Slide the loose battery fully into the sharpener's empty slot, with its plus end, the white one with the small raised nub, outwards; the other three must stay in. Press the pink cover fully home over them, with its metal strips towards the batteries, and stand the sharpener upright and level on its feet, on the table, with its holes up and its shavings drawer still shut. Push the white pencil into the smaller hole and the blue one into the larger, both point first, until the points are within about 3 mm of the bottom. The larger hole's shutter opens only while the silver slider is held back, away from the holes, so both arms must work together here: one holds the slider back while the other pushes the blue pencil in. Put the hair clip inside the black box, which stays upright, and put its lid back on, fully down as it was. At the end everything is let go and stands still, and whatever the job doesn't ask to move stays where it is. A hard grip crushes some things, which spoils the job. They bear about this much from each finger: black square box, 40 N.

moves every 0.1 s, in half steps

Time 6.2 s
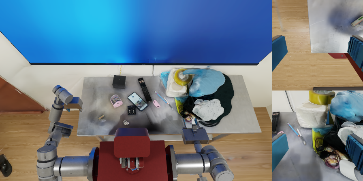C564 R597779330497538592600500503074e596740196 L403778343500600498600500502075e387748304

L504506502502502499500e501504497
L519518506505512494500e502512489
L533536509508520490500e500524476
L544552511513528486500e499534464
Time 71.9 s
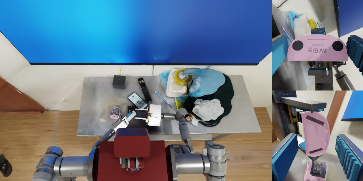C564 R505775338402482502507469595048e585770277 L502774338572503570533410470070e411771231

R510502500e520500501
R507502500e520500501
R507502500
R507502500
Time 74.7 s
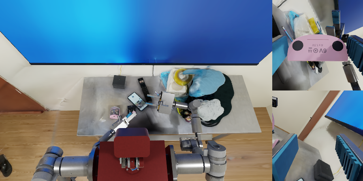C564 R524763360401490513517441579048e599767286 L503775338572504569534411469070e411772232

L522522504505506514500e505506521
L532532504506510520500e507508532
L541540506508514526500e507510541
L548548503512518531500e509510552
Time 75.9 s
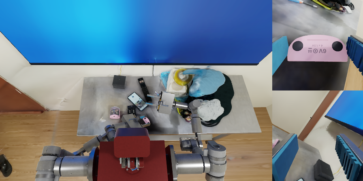C564 R524763360401490514517441579048e599767286 L527809335582549529547471417070e417772269

L510544486522544536500e514480570
L501540487520542532500e511478565
L495534489519540528500e512478560
L490528492517538525500e511478551
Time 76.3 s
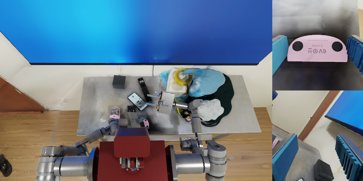C564 R524763360401490514517441579048e599767286 L527817332575565512522493403070e419768281

L488522494512532521500e511478544
L488516496510526518500e508482536
L491512497508518512500e505486525
L494504499505510507500e502492513
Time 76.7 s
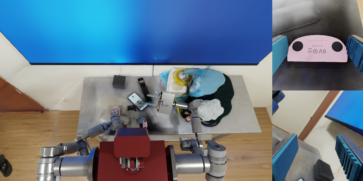C564 R524763360401490514517441579048e599767286 L525821331569572505506501400070e421765288

Le502496506
hold
hold
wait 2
L500508500500500500490
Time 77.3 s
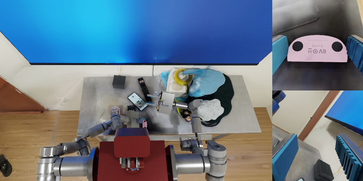C564 R524763360401490514517441579048e599767286 L525821331569573504504501400070e421765289

L500516500
L500514500
L500510500e515508483
L500508500e515508480
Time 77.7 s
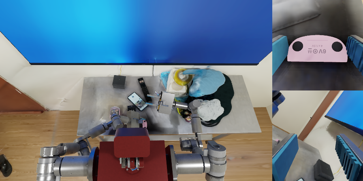C564 R524763360401490514517441579048e599767286 L525823332569572504504502400070e423765287

L501508497
hold
hold
L500502500500500500514
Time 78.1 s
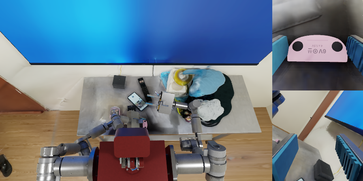C564 R524763360401490514517441579048e599767286 L525823332569572505505502400071e423766287

L500502500500500500505
hold
hold
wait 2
L502490499
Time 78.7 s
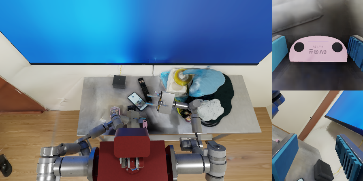C564 R524763360401490514517441579048e599767286 L525823332569572505505502400074e424766286

L503478498
L503480498
L497478499
L493476500
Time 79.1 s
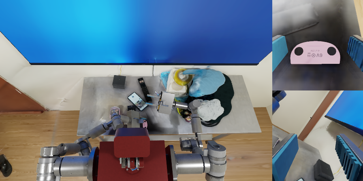C564 R524763360401490514517441579048e599767286 L526819331569572504504501400074e424766286

L493474500e501502494
L494482499e504502492
L497494502
hold
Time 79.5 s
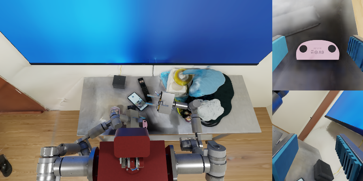C564 R524763360401490514517441579048e599767286 L524816332569573504505502400074e423766286

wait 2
L498496501498500501500e501498504
L491484508492496503500e502492513
L482468520486488507500e503486525
L473452528481482511500e505480535
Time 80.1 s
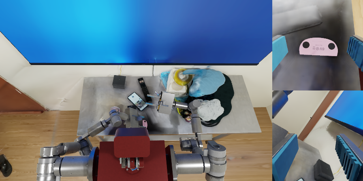C564 R524763360401490514517441579048e599767286 L521812334565576502511493401074e424764290

L467438530479480512500e506474540
L459430528479476515500e506470544
L453426527478472518500e507466546
L449424525481472518500e507462546
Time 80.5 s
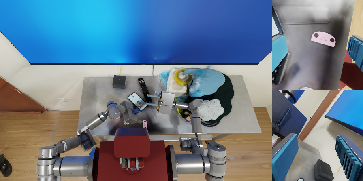C564 R524763360401490514517441579048e599767286 L512797339556583501532480407074e425757299

L447426522483472517500e508462543
L448432516485474517500e507464539
L455442512489478515500e507468532
L467456508492482510500e504476524
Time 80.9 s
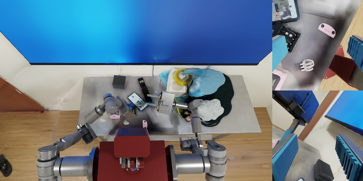C564 R524763360401490514517441579048e599767286 L502784342545589501551475418074e427750306

L480472506497490507500e502486513
L492488503e501494504
hold
hold
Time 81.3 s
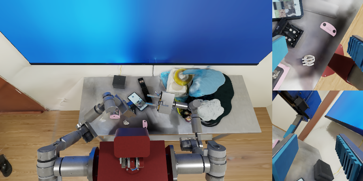C564 R524763360401490514517441579048e599767286 L500781343544590502553476419074e427749308

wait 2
L491508508497492502500e498500501
L469530526488474511500e495494506
L440552546478452520500e490486514
L413566560470436528500e489480520
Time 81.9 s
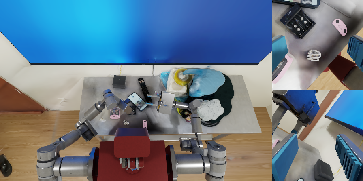C564 R524763360401490514517441579048e599767286 L491789349534594500575473439074e426747310

L396570560468426532500e489476522
L389564550471424532500e486474522
L394552537474430530500e486476519
L412538524480444524500e490480514
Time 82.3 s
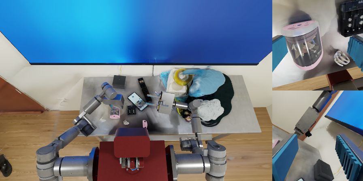C564 R524763360401490514517441579048e599767286 L469802358513599492599486492074e424742314

L445522511490466514500e493490507
L481508504496488505500e497498502
hold
hold
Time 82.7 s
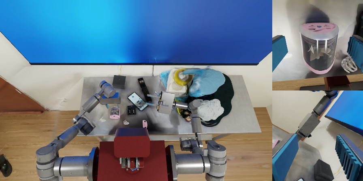C564 R524763360401490514517441579048e599767286 L464804360509599490600491503074e423741315

hold
hold
L502510499
L504522499
L504520499
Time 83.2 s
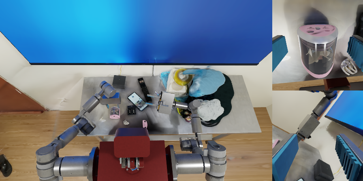C564 R524763360401490514517441579048e599767286 L464806360510599491599490503074e423741315

L503520498
L505522497e486498505
L505522497e483496507
L501520497
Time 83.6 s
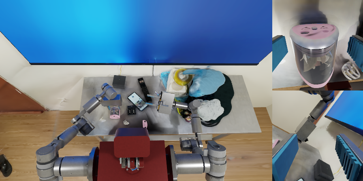C564 R524763360401490514517441579048e599767286 L466810359510599490599490502074e422741315

L500516500
L502516499
L503516498
L502516499e489496505
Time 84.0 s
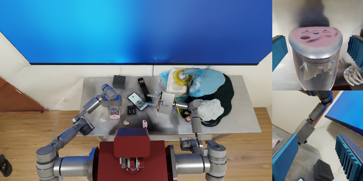C564 R524763360401490514517441579048e599767286 L466814359510599491599490502074e422741314

L502516499e487496506
L499516498
L500508500
hold
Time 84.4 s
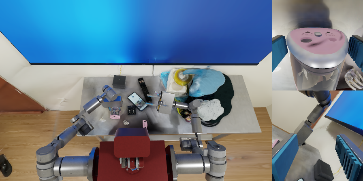C564 R524763360401490514517441579048e599767286 L467816359510599491599490502074e421741315

L500500500500498500460
L500500500500498500460
L500500500500498500460
L500500500500500500460
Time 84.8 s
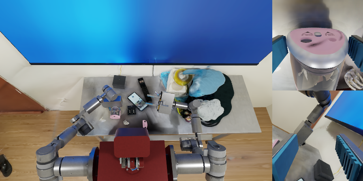C564 R524763360401490514517441579048e599767286 L467816359510599491599490503072e421741315

L500500500500500500460
L499488498497500499490
L500476500493500500490
L500476500493500500490
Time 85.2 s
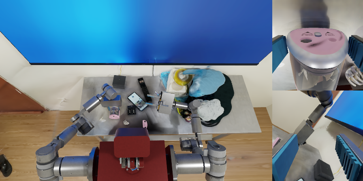C564 R524763360401490514517441579048e599767286 L465814358509599487600491504072e421739316

L503472501493500500490
L500472500492500498490e500464522
L503474501492500498490e498464521
L501486502
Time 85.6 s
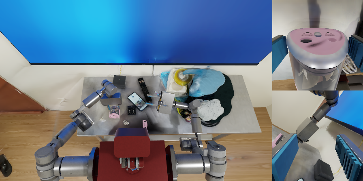C564 R524763360401490514517441579048e599767286 L466809358510598482599491504072e422733320

L498496501
hold
hold
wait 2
L503502498499498498490e496506498
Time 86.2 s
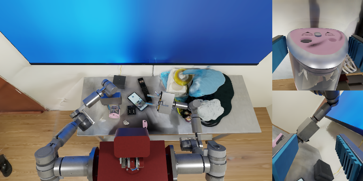C564 R524763360401490514517441579048e599767286 L466808358510598482599491504072e422733320

L509504489494488492490e494514495
L518508478487476485490e489524488
L524512471481466479490e490532482
L529512468475458474490e489538476
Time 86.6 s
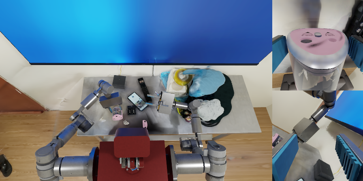C564 R524763360401490514517441579048e599767286 L471810354527593475595480525072e420738317

L529512468469450473490e488542472
L525510473465444471490e486546466
L518506478462440470490e484548460
L509506484461438471490e485548457
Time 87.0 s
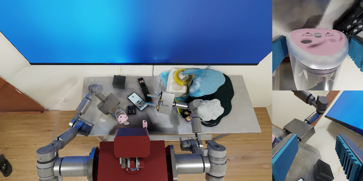C564 R524763360401490514517441579048e599767286 L476811348557577471569474567072e417748309

L499508491462440473490e487546456
L488508496461442476490e488542455
L478510500464446479490e489536456
L475510503470452482490e492532460
